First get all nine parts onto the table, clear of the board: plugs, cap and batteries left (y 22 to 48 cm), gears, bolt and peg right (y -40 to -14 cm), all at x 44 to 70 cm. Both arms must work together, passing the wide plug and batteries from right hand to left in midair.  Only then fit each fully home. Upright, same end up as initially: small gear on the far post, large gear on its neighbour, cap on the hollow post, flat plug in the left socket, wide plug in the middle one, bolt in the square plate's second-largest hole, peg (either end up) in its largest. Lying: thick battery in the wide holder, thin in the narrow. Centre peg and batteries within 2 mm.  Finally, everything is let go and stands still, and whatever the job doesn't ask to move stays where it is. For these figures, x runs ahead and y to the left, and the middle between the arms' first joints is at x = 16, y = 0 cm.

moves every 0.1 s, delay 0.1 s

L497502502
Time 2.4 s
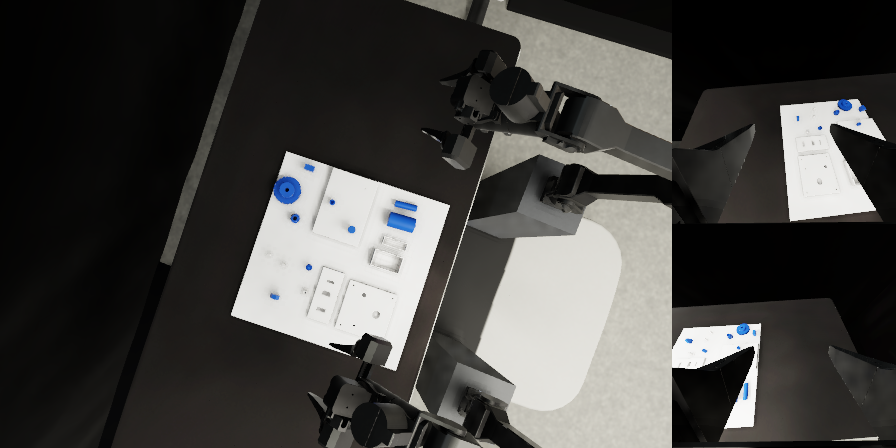C588 R543726309428565526536502593086 L496727196429565529539501592087

L489509506500499498500
L478520513499499495500
L469529520499498493500
L464539525498497492500
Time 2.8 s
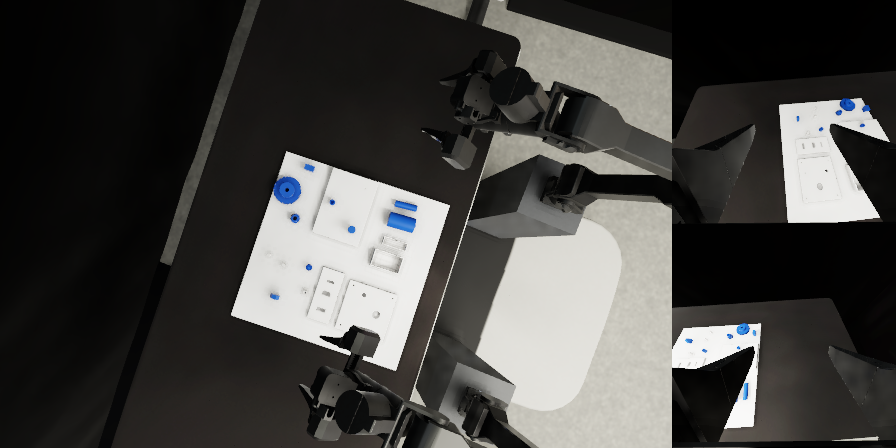C588 R543726309428565526536502593086 L490733200432568528539501592086

L462549528498497491500
L463558529498497491500
L466563529497497491500
L471565527497497491500
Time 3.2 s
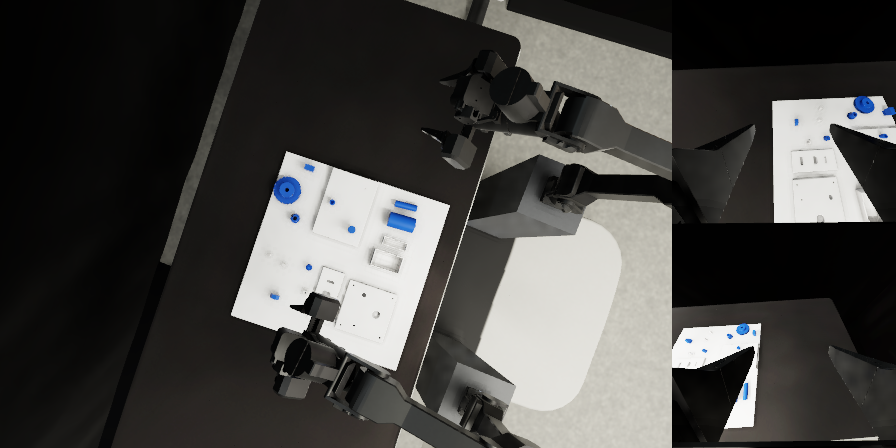C588 R543726309428565526536502593086 L476754211441577523535499594086

L478562524497497492500
L484555519497497494500
L489544514498498496500
L494526509
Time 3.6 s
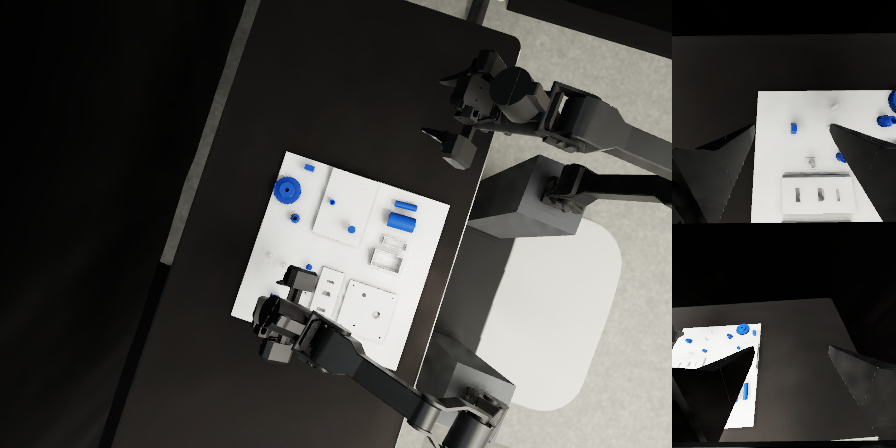C588 R543726309428565526536502593086 L468778219449584517531500595086

L497510503
hold
hold
hold
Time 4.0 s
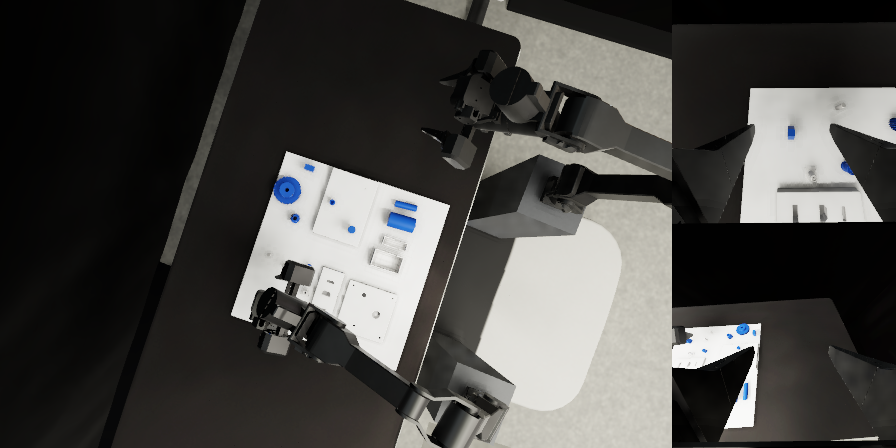C588 R543726309428565526536502593086 L467783221449584517531500595086

hold
L500506500499500500460
L500512500499501500460
L499514501500501500460
L499513501500502500480
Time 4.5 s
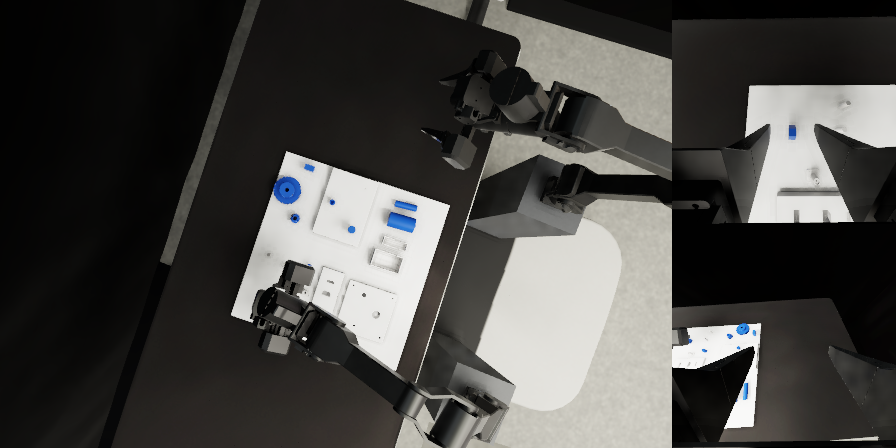C588 R543726309428565526536502593086 L467786220449585516531500595039

L499511501
L500508501
L500505500
L500505500
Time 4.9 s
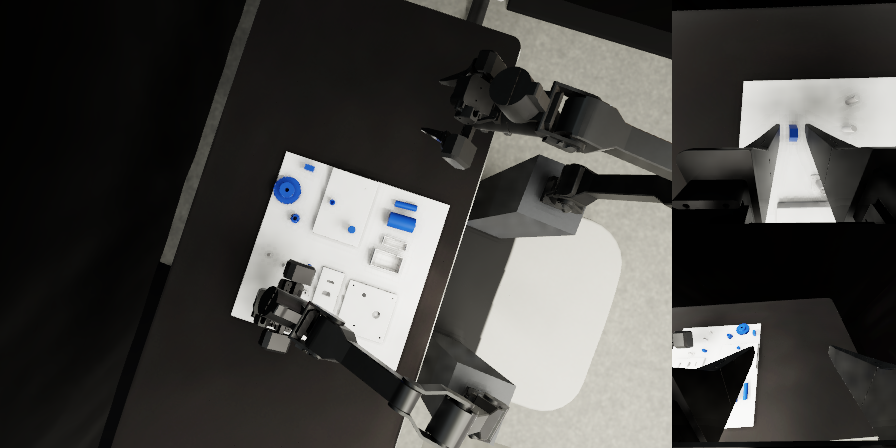C588 R543726309428565526536502593086 L467790221450585517533501594029

L500504501
hold
L500500501501500500471
L499500500500500500471
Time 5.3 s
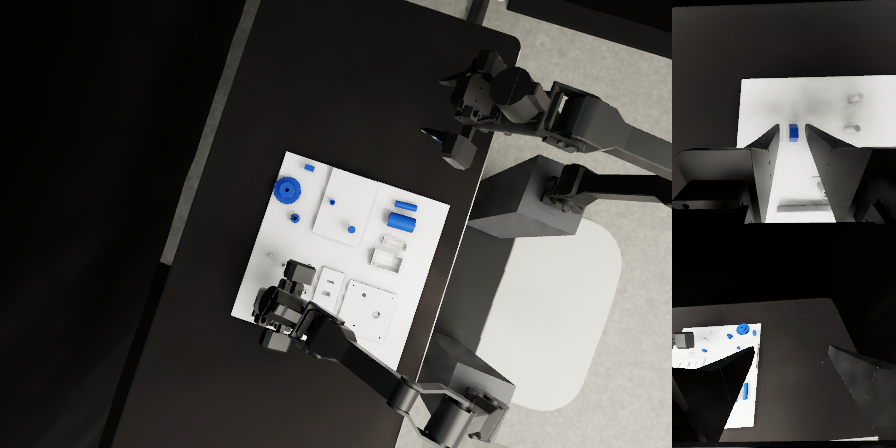C588 R543726309428565526536502593086 L467791221450585517533501594022

L500499500500500500485
L500499500500500501494
L500500500500500500494
L499499500500500500494
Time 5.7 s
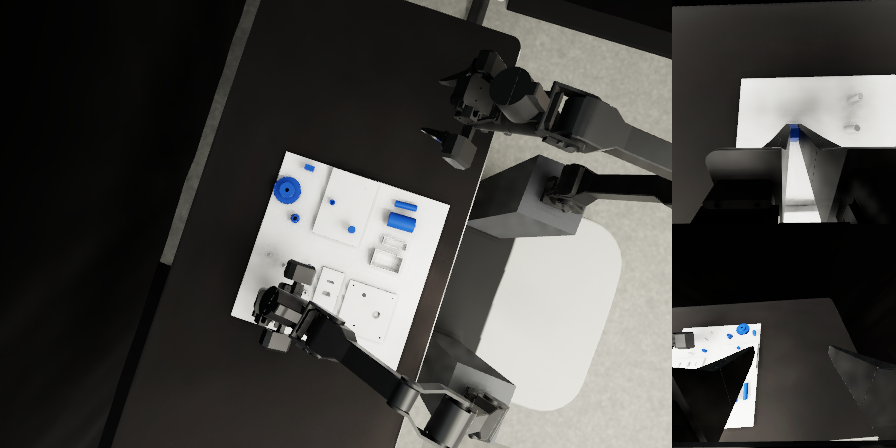C588 R543726309428565526536502593086 L467791221449585517533500594007

L500498500
L500497500
L500495500
L500493500
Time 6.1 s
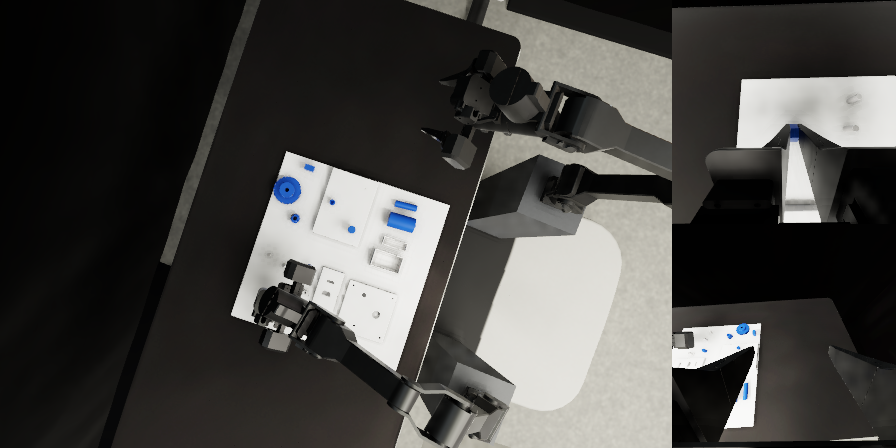C588 R543726309428565526536502593086 L467790221450585517533500594007

L497485493
L494478485500499500494
L495484487
L498494496
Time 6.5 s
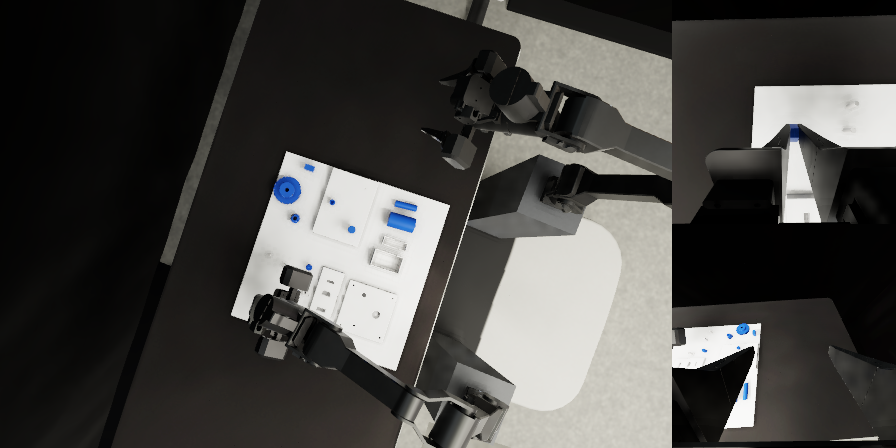C588 R543726309428565526536502593086 L465785217449585516532501595007

hold
hold
hold
hold
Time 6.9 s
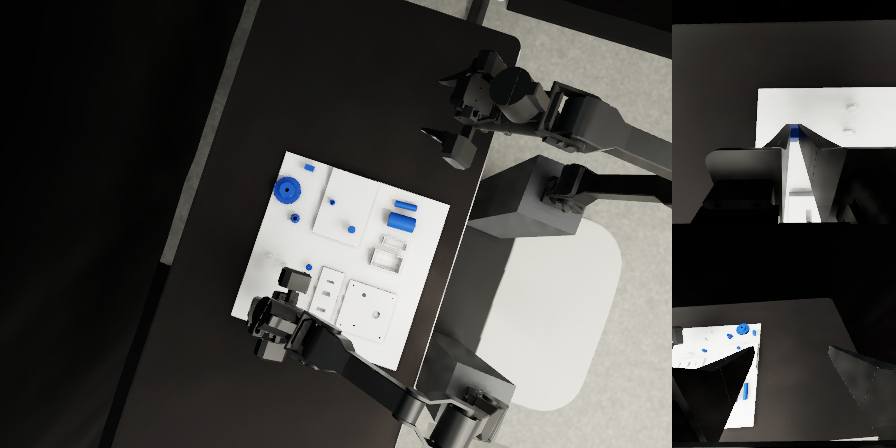C588 R543726309428565526536502593086 L465784217449584517532500595007

L491503485500498500494
L475510451500495500494
L465516422499493500494
L472515430499494500494
L488507467
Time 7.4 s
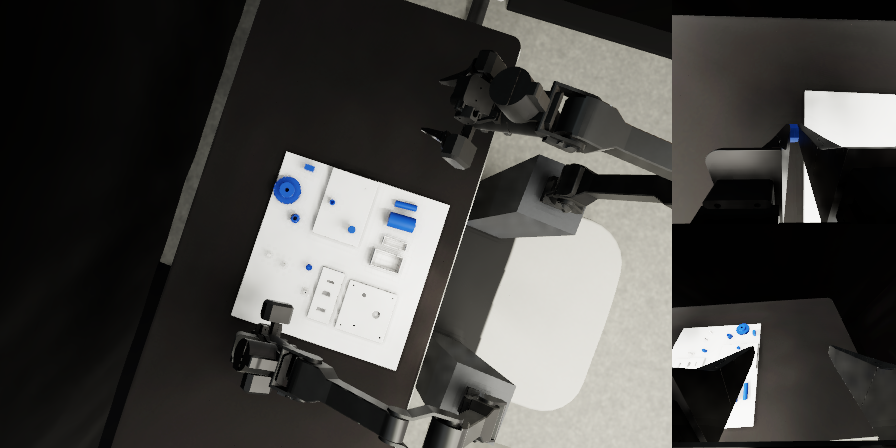C588 R543726309428565526536502593086 L456788196448585512525501597007

L498502495
hold
hold
hold
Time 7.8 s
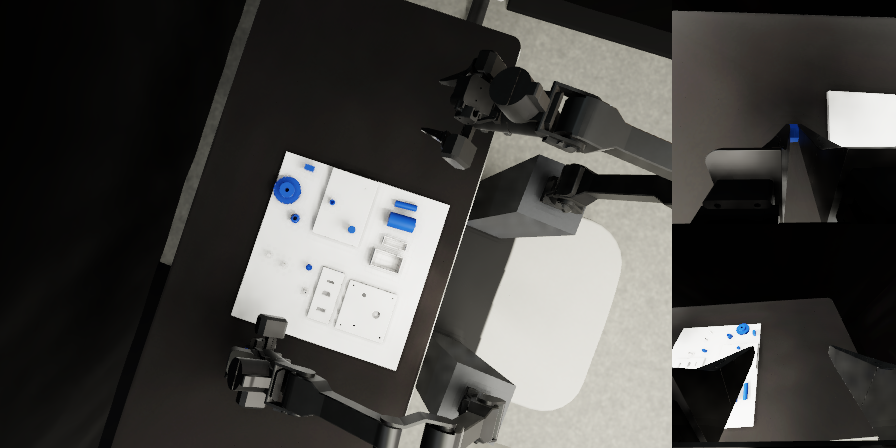C588 R543726309428565526536502593086 L454789192448585512524501597007

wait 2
L500504499
L501509497
L501507498
L501504500
L500503500
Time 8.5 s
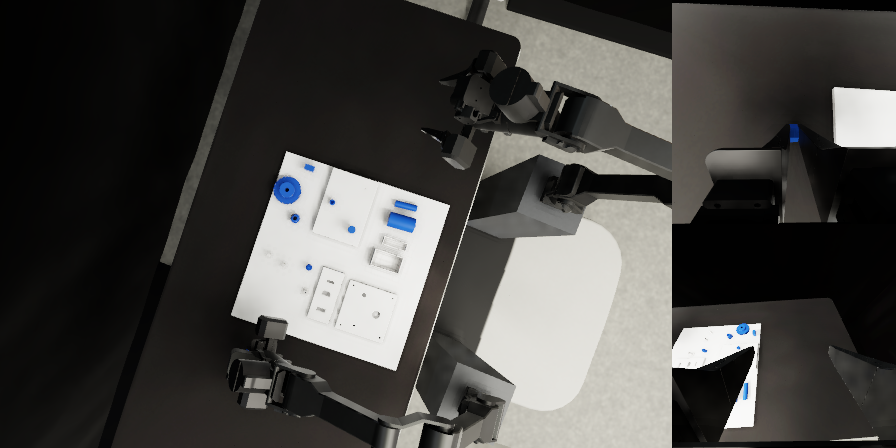C588 R543726309428565526536502593086 L454791191448585512523501597007

L500505500
L500504500
L500502500
L500501500500499500514
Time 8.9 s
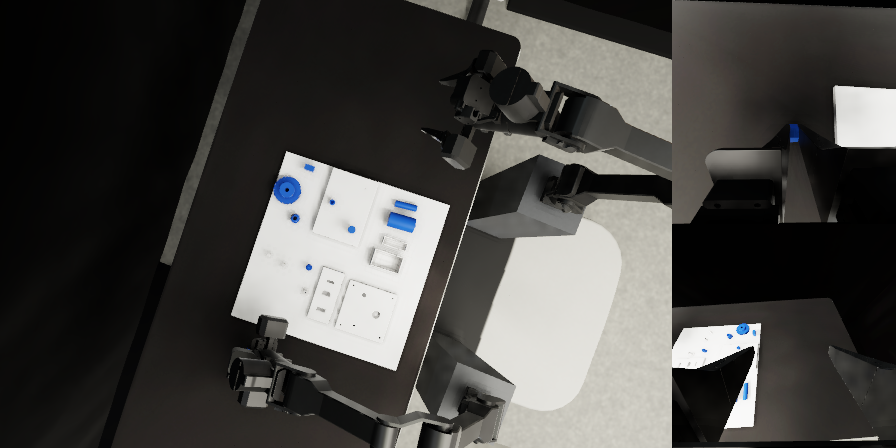C588 R543726309428565526536502593086 L454792191448585512524501597007

L500500500500499500512
L500500499500500500511
hold
hold
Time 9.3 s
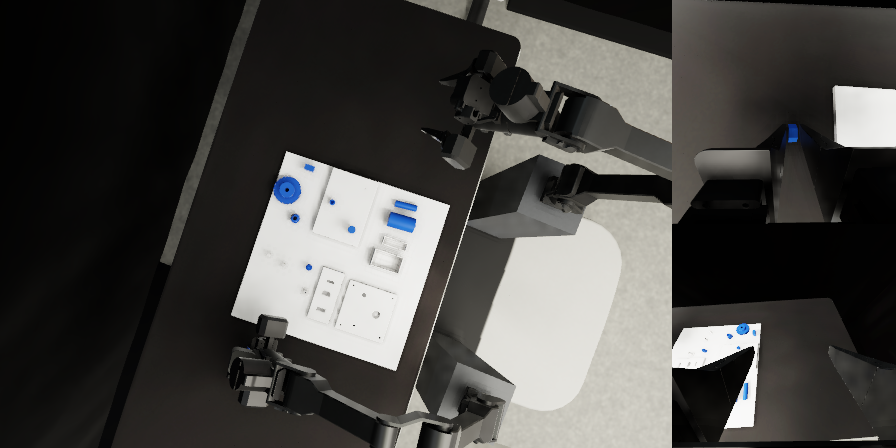C588 R543726309428565526536502593086 L454793191448585512523500597017

hold
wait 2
L500490500
L500480500
L505474507500502501516
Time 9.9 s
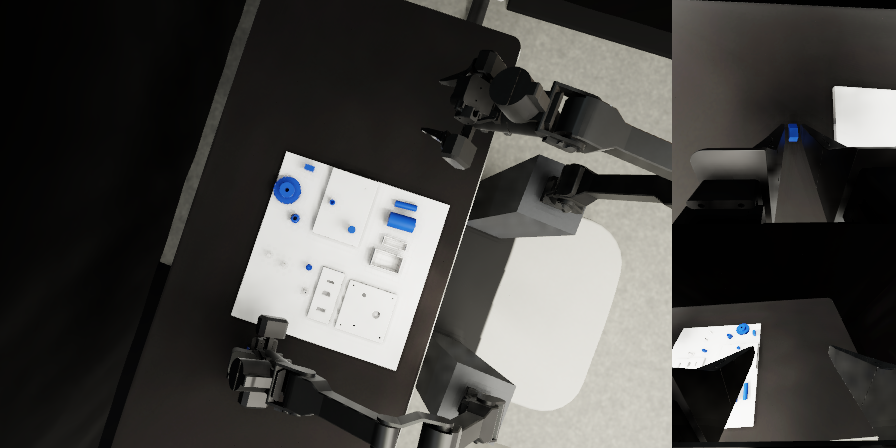C588 R543726309428565526536502593086 L455791191448585512523500597018

L510474514500504501516
L508485511500503500507
L503495504
hold
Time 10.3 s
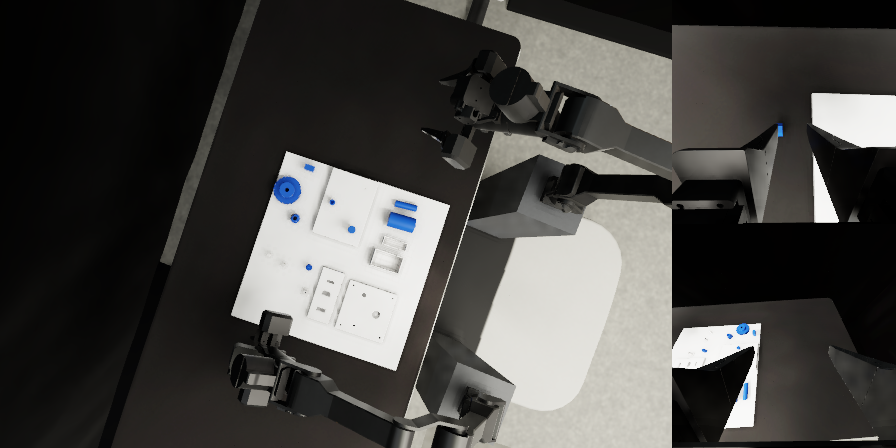C588 R543726309428565526536502593086 L457782195448584514527500596033

hold
hold
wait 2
L504501511500503500500
L517502539500509500500
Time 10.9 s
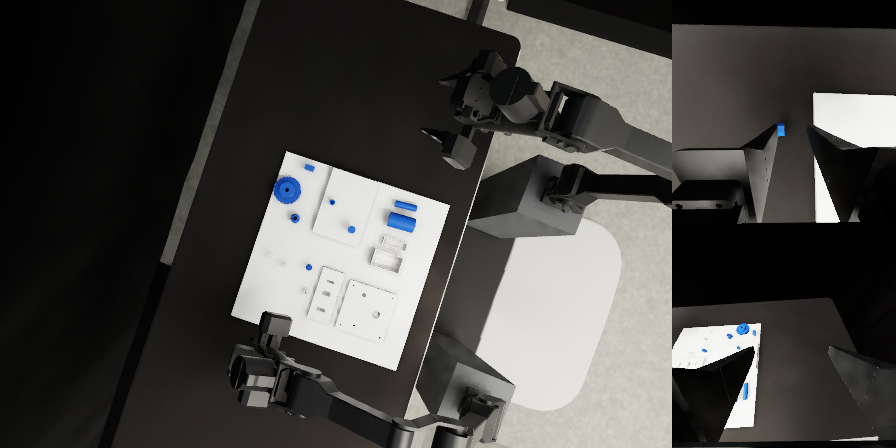C588 R543726309428565526536502593086 L457783195448584514527500596034

L536505570500517500500
L553507588500523500500
L562508585500524500500
L559506570500521500500
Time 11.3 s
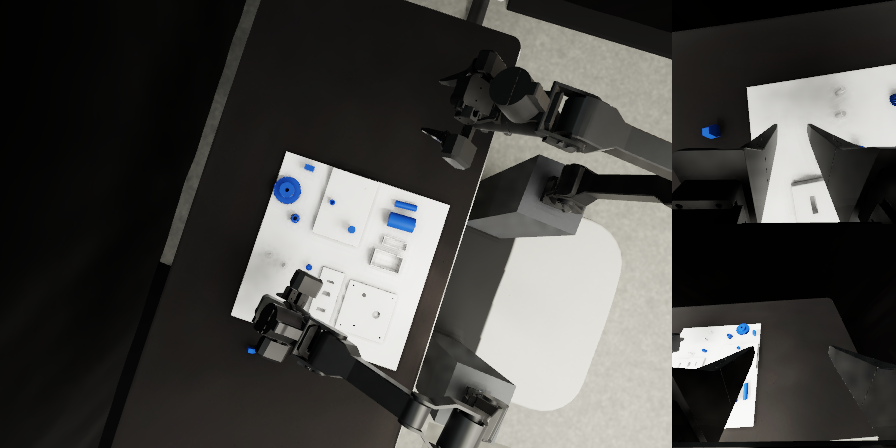C588 R543726309428565526536502593086 L472785222453584526550501587034

L541503544500513500500
L518501517500505499500
L504500502
hold
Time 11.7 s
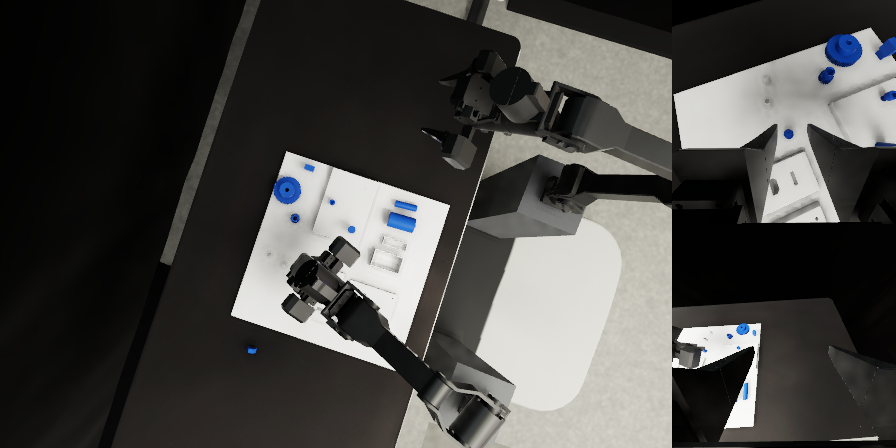C588 R543726309428565526536502593086 L486786238459585533563500578034

hold
hold
hold
L500504499
L499506499
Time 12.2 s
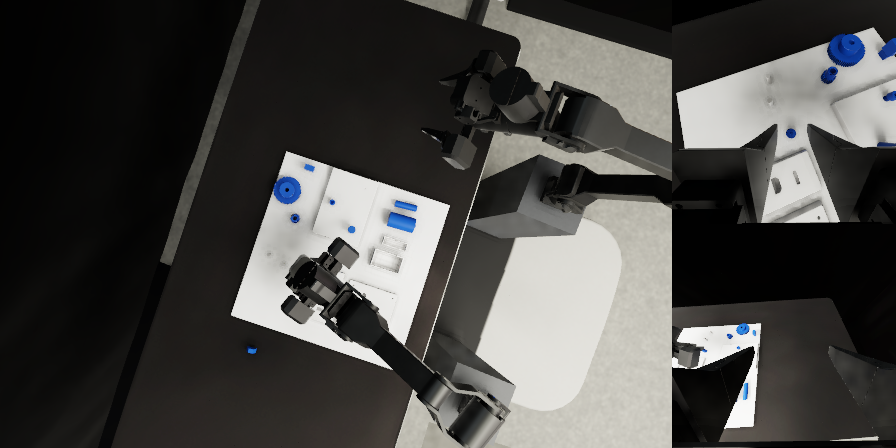C588 R543726309428565526536502593086 L486786237458585533563500578034

L499511498
L500514500
L500515500
L500510500
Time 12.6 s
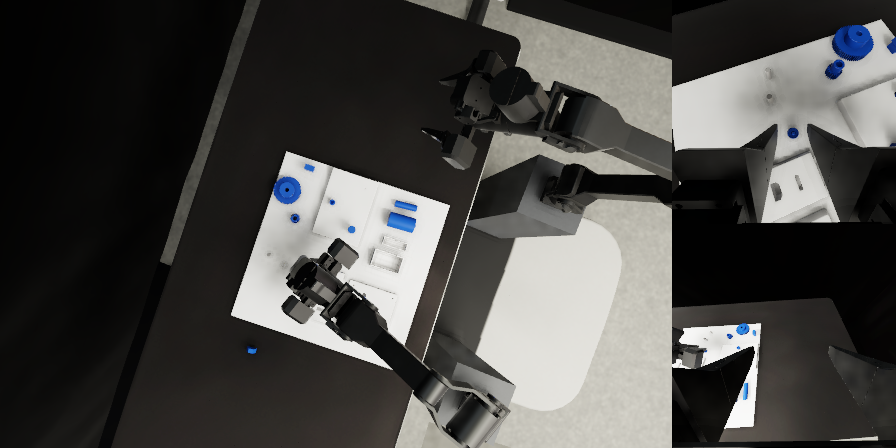C588 R543726309428565526536502593086 L486790237458585533563500578034

L499507500
L500505501
L500504500
L500502499
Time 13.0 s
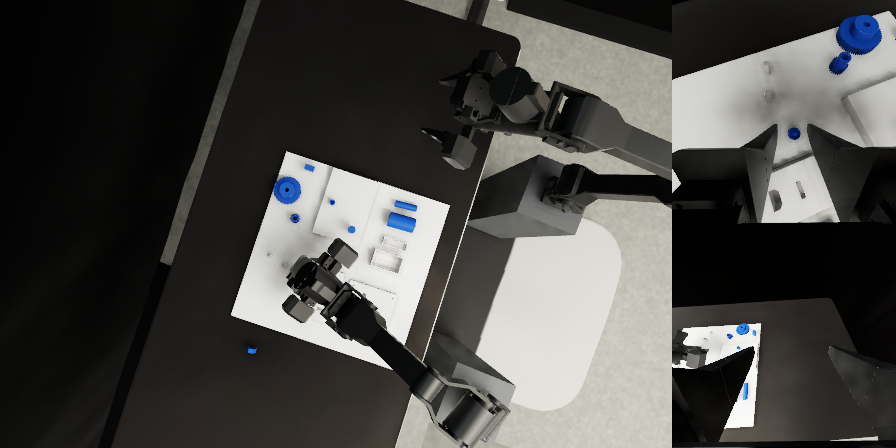C588 R543726309428565526536502593086 L485793237458585533563500578034

L500501499500499500473
L501501500500499500473
L500501500500500500486
hold
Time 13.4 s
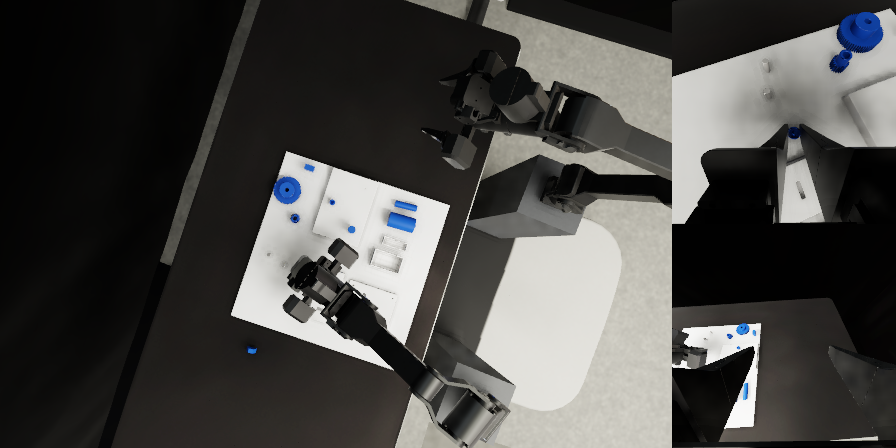C588 R543726309428565526536502593086 L486793237458585533562500578010

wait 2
L500498499
L500496500
L500495500
L500494500
L495483492500497500490
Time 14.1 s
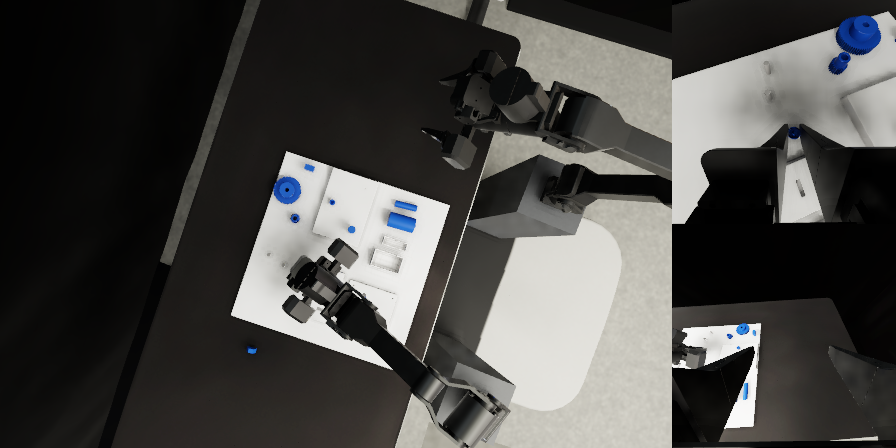C588 R543726309428565526536502593086 L486792237458585533562500578010

L489473483500495500490
L485467478500494500490
L486469478500495500490
L492481487500497500490
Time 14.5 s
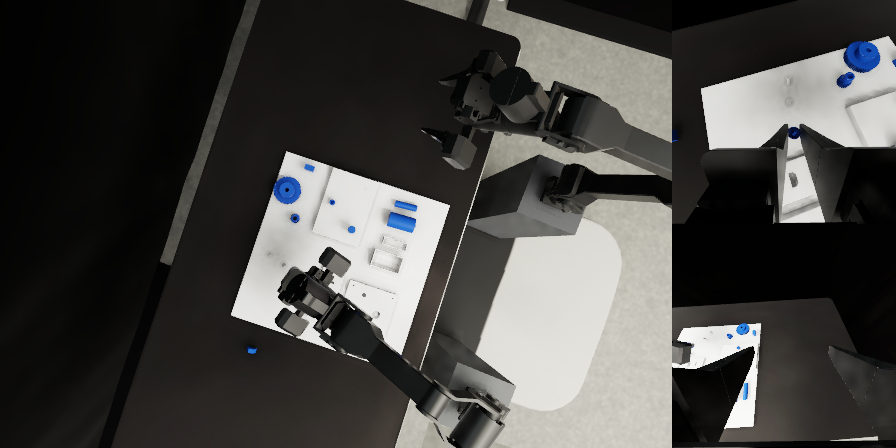C588 R543726309428565526536502593086 L481782230456585530557500582010

L498493496
hold
hold
hold
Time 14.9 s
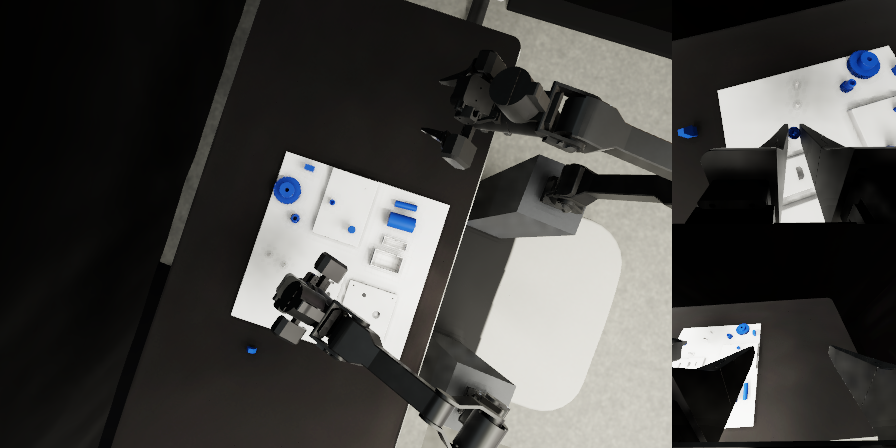C588 R543726309428565526536502593086 L480779228456585530556500583010

hold
L490502491500497500490
L466505468500489500490
L440510436500480500490
L428514408500474500490
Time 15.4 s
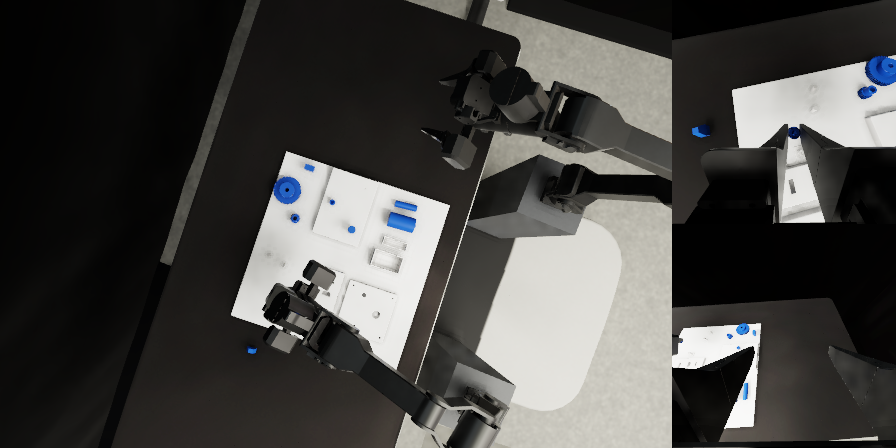C588 R543726309428565526536502593086 L472780220453585525548500588010

L432516395500473500490
L448515402500477500490
L470511433500485500490
L489504473500494501490
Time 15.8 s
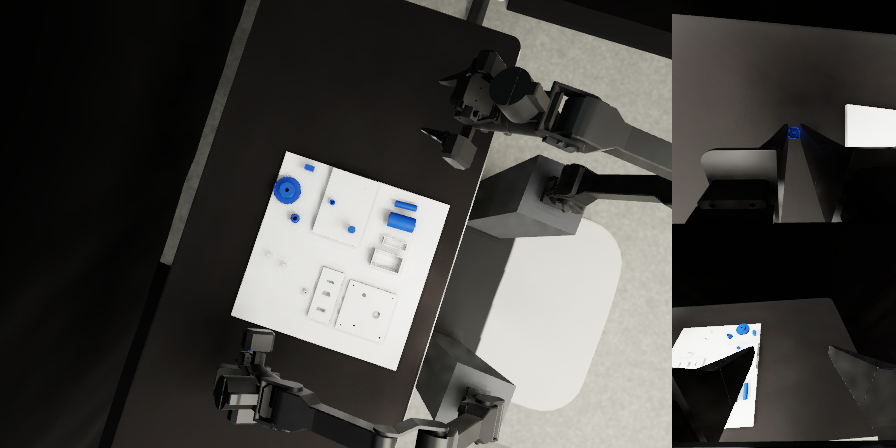C588 R543726309428565526536502593086 L448786182448585508515500599010

L498500496
hold
hold
hold
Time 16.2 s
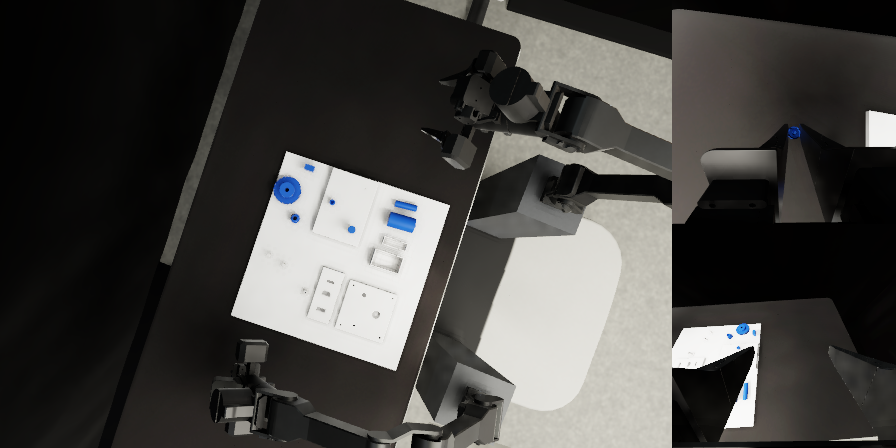C588 R543726309428565526536502593086 L447787178447585507513500599010

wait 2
L500507500
L499513499
L500515500
L500516500
L500512500
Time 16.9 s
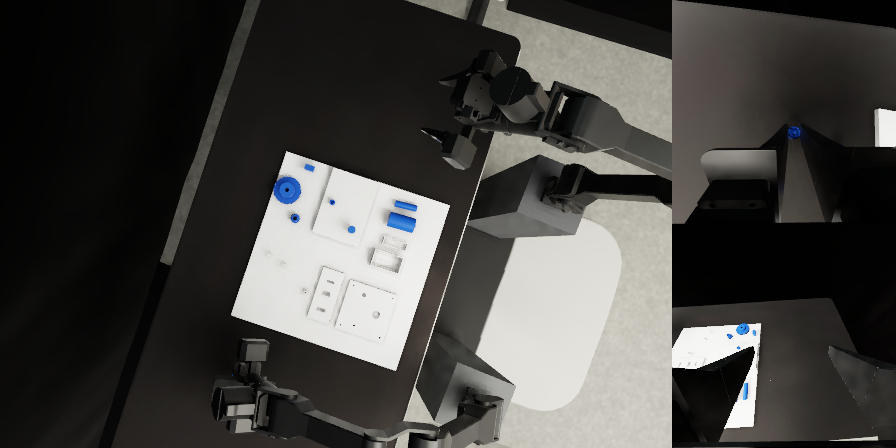C588 R543726309428565526536502593086 L447791178447584507513500599010

L500508500
L500506500
L500504500
L500502500
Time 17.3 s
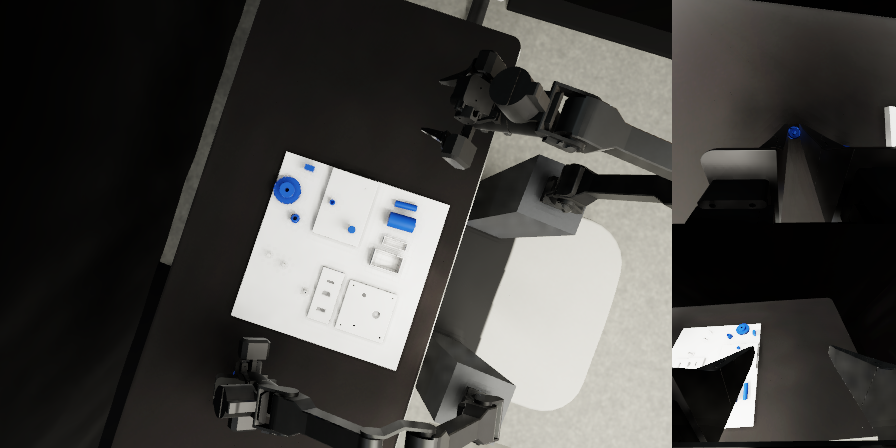C588 R543726309428565526536502593086 L447794178447584507513500599010

L500501499500500499514
L500500499500500499513
L500501500500500500513
hold
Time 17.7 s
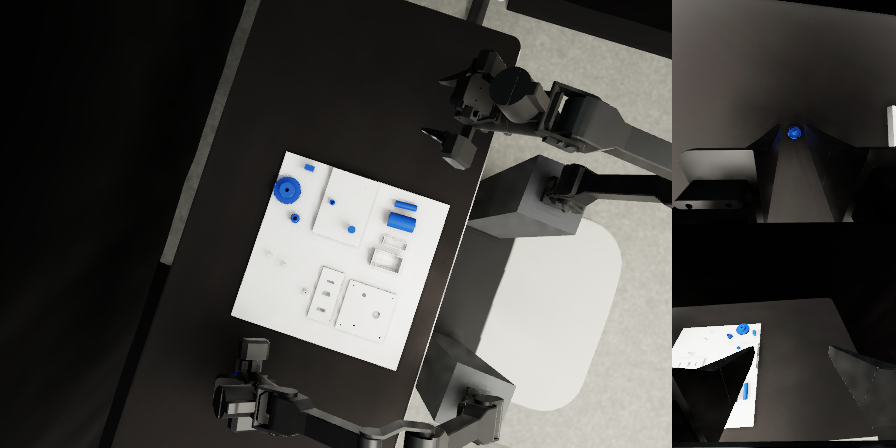C588 R543726309428565526536502593086 L447794178447585506512500599024

hold
hold
hold
hold
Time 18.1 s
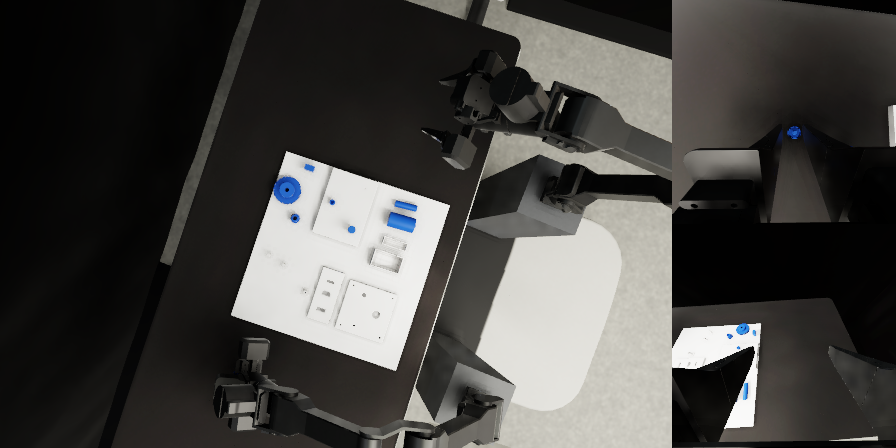C588 R543726309428565526536502593086 L447795178447585507513500599023

L500487500
L501475500
L507471506502498499534
L512473511504497498534
L509486508503498499520
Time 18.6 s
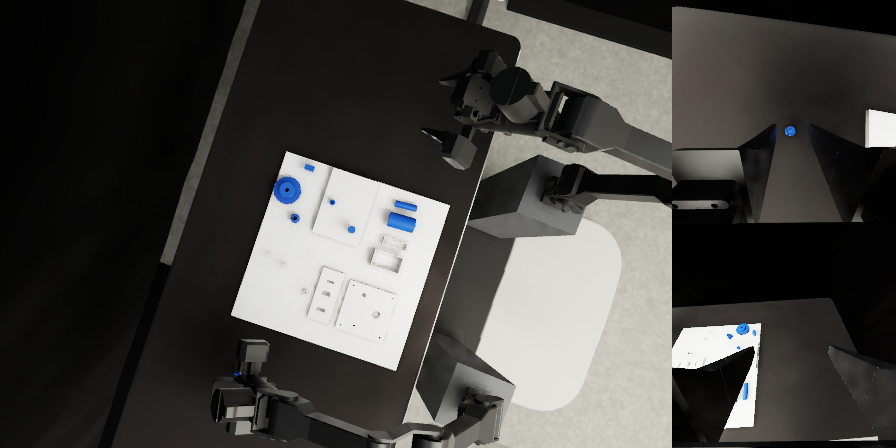C588 R543726309428565526536502593086 L448786179448585507512499599048

L503495503
hold
hold
hold
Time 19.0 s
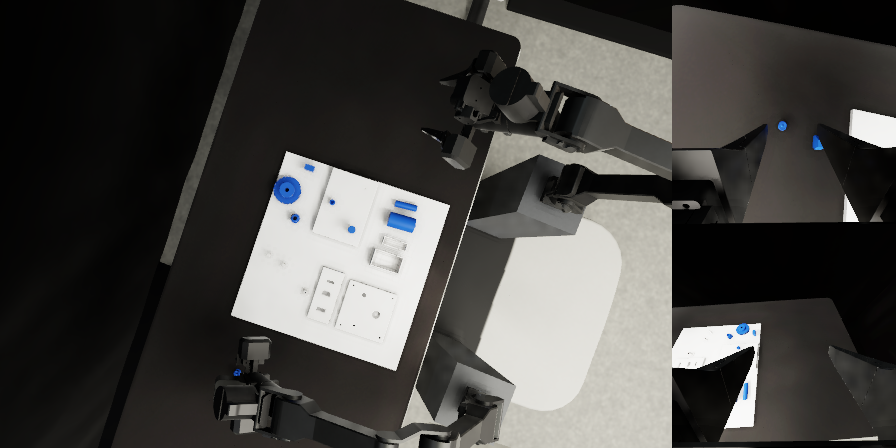C588 R543726309428565526536502593086 L450784181448585508510497599057

R494504497500498499500
R477515487499493497500
R456531471498487493500
R441546453498482491500
R438560437499479489500
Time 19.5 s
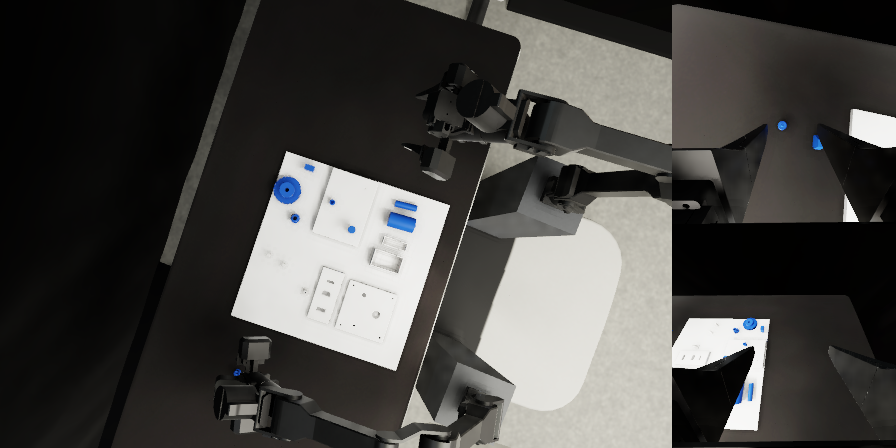C588 R531735301431570516525502597086 L450784181448585508510497599057

R443570424500478488500
R455573418501478488500
R469570421501480489500
R483558436501484492500
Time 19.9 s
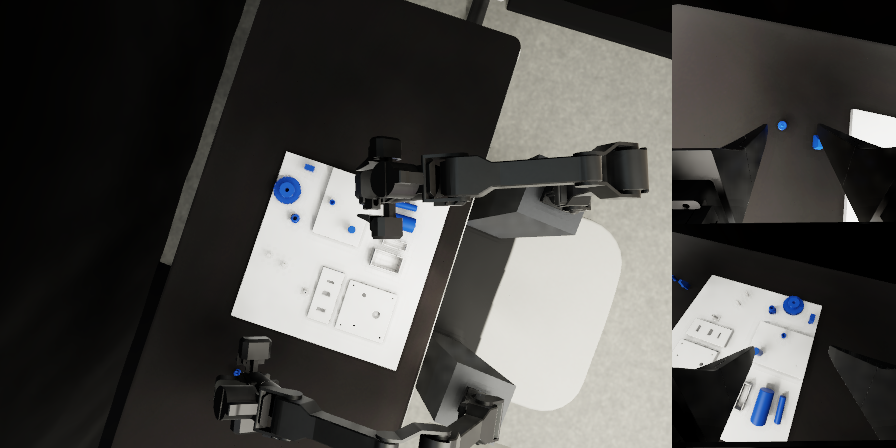C588 R512763271442581497494500600086 L450784181448585508510497599057

R492536460501490495500
R497514484500496498500
R499501497
hold
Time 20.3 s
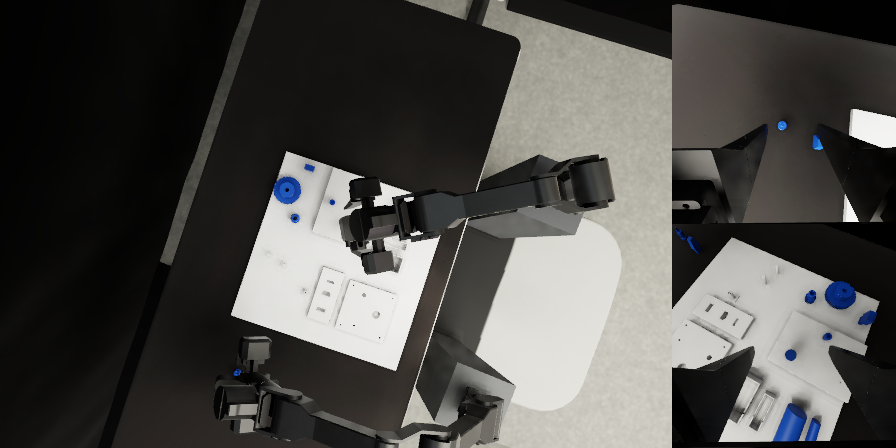C588 R509776257448585491482500598086 L450784181448585508510497599057

hold
hold
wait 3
R499506500500500500460
R499512500500500500460
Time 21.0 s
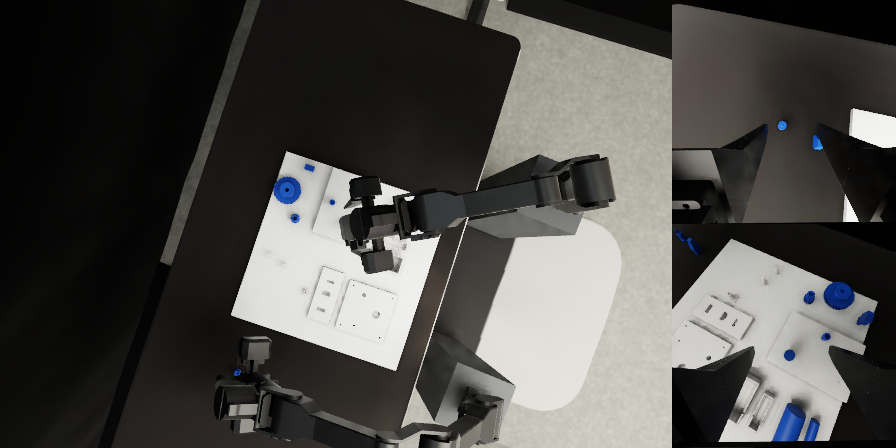C588 R509776257447585491483500598078 L450784181448585508510497599057

R500516499500500500466
R501516499500500500487
R500510500500500500507
R500510499
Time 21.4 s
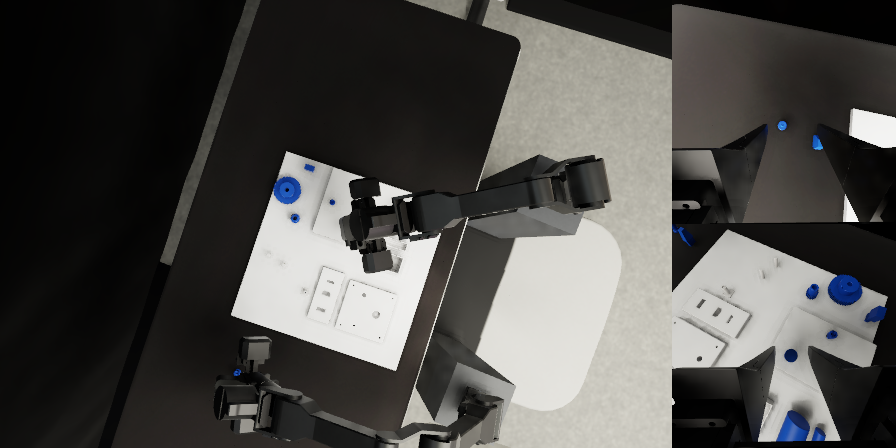C588 R509781257447584491482500598037 L450784181448585508510497599057

R500513499
R500516499
R500516500
R500510500
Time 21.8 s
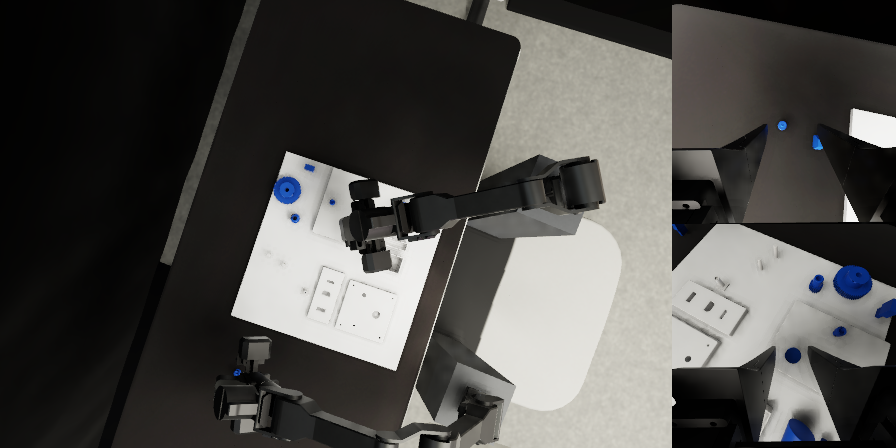C588 R509786257447584491482500598037 L450784181448585508510497599057

R500507500
R500505500
R500504500
R500502500
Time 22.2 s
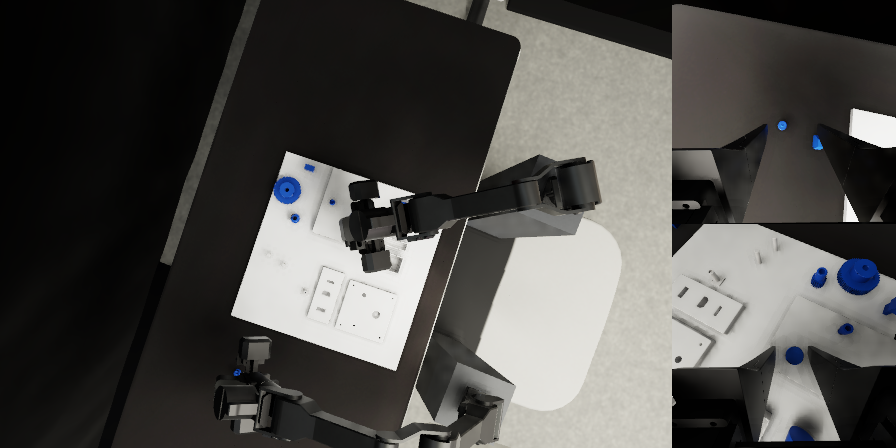C588 R509789257447584491482500598037 L450784181448585508510497599057

R500500500500500499471
R500500500500500499471
R500500500500499500486
R500501500500500500495
